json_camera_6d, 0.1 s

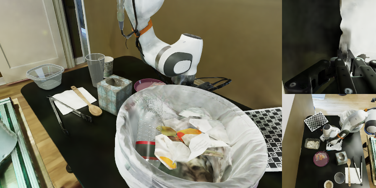R 154 90 746, -5 83 55, -78 32 -54, 9. Camera 498, 5 -83 -56
{"arm": {"position": [0.154, 0.090, 0.746], "rotation": [0.626, 0.458, -0.631, -0.778, 0.316, -0.543], "gripper": 0.009}}

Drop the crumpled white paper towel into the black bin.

{"arm": {"position": [0.154, 0.087, 0.746], "rotation": [0.629, 0.459, -0.628, -0.776, 0.322, -0.541], "gripper": 0.000}}
